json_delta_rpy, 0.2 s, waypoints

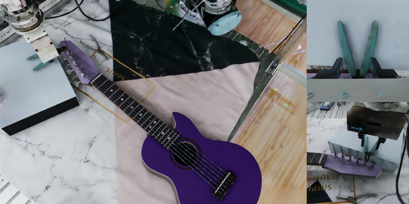R 567 -212 83, -6 2 -100, -32 -95 -1, 45. Camera 795 335 758, -40 -24 -88, -61 79 6

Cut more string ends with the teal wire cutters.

{"arm": {"position": {"x": 9.2, "y": -2.5, "z": 3.6}, "rotation": {"roll": -0.1, "pitch": 0.0, "yaw": 0.0}, "grip": 0.18}}
